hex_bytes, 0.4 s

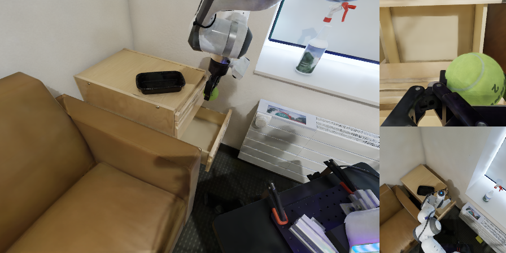R 117 461 661, -11 99 3, -43 -2 -90, 65. Camera 504, 5 71 71, 100 -6 0

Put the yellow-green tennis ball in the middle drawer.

8827FFAAB8008087E2B89
